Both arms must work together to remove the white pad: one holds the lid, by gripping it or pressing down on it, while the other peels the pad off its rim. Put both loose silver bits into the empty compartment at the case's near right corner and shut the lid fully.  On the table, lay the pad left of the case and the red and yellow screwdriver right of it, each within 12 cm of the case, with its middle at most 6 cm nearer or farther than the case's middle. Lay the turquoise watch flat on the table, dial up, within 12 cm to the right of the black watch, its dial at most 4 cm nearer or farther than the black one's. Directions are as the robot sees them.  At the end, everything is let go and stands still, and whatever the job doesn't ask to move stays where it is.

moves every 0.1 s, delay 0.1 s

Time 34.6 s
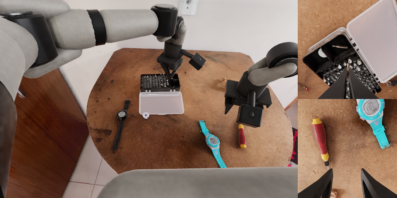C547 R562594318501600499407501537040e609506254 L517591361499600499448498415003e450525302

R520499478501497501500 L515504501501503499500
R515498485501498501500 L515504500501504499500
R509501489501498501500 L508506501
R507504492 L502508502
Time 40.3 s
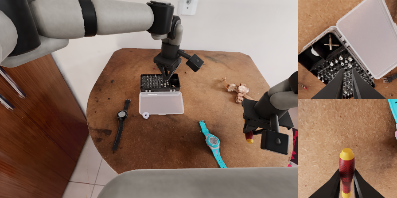C547 R571601307500600499405500532018e610506244 L514590358499600499444499417012e449517299

R499494502
R499494502
R500495502
R500497501
hold
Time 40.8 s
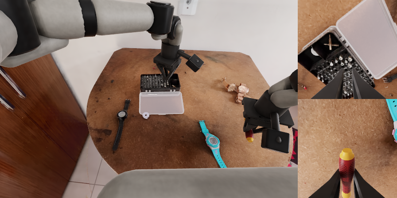C547 R571599308500600500405500532018e610506244 L514590358499600499444499417012e448517299

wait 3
R493497513500498500500 L493501490499495495506
R485496526500496500500 L486504479499491490506
R486497525500496500500 L483505481498492492505
R485500521498496500500 L482506484498492493509
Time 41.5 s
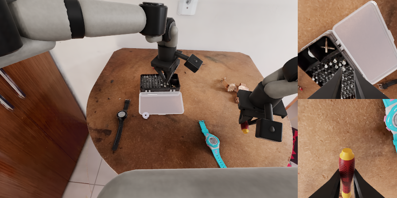C547 R568597314500600502404500529018e609506250 L512590354508600500449504414017e443517296

R484499526499496500500 L485505482498492491509
R480496533500495500500 L485505477497492490505
R485500518499496500500 L487505487498493494500
R487501518499496500500 L488504487498494494509
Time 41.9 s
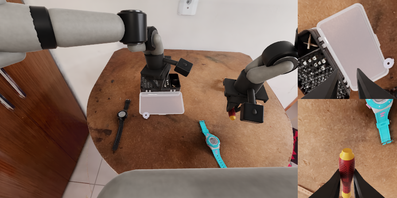C547 R562596325500600501403500524018e608508261 L506592347519598499458508409025e433517289

R484499525499496500500 L488504481498493492509
R480496533500495501500 L484505477498491491505
R484499519499496501500 L487504486498494494500
R486501518499497500500 L488504486498494494500
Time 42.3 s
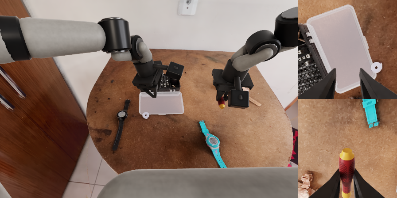C547 R556594335500600501402500519018e605510272 L502593341529596501468510406033e426518282

R484500525499496500500 L489504482498493492500
R480497533500495500500 L485505477498492490500
R484500518499496501500 L489505485498495494500
R484503517499496501500e491514521 L491506488498496496500
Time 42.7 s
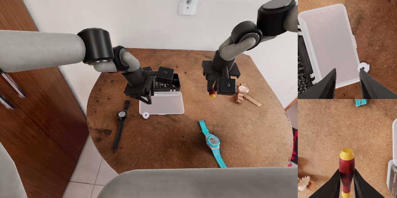C547 R551593345500600501401500514018e600514281 L498595335539592502478512403033e420518274

R483503525499496500500 L494507488498496495500
R480502533500496500500 L492510485498495494500
R484504517499496500500 L494508490498497496500
R487517511499497500500 L499506494
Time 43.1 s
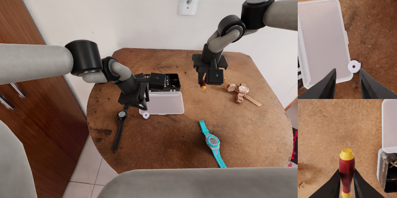C547 R545592355500600501400500510018e595519290 L495598331545589504484512402033e417518269

R491530512499497500500 L501507497
R490534513 L501509498
R489533505499498502500 L501506498
R492532501 L500503499
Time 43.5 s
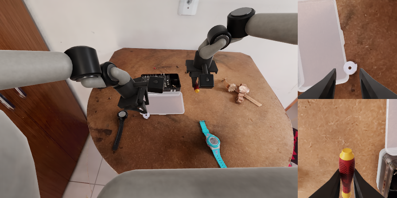C547 R542604359501600500400501506018e591526296 L495600330546589503484511402033e417519269

R496523500
R497515500
R496506502500501501514
R496502502500501501513
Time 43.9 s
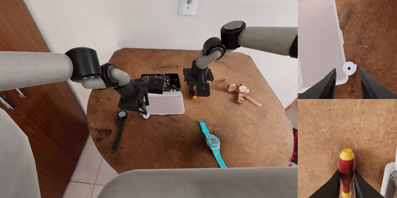C547 R542610359501600500400501505020e590530297 L495600330546589503484511402033e416519269

R497501502500501501509
R498501502
R497501502
R497501501
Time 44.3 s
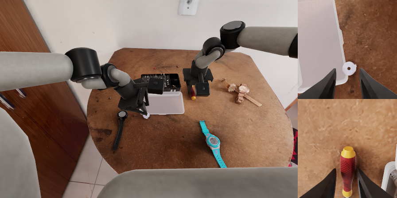C547 R542610359501600500400501505030e590530297 L495601330546589503484511402033e416519269

R498488501
R499476500500501502500
R500473500498508504500
R502476499496515506500
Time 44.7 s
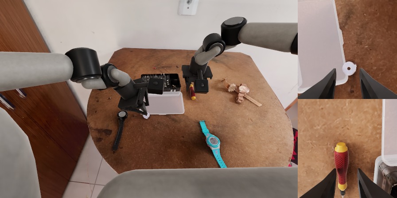C547 R539604359496600498401496510030e591528296 L495601330546589503484511402033e416519269

R502482497495518507500
R502484493495517507500
R499488489495517507495
R497490487494518507495
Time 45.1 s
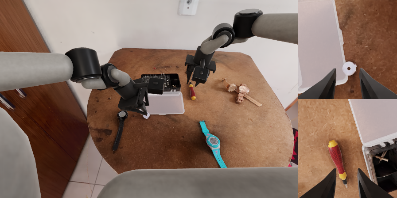C547 R538597357483598494407486535028e594524292 L495601330546589503484511402033e416519269

R494494485494518508500
R493496485495517508500
R493499484495517508500
R493499484495518508500e514497483
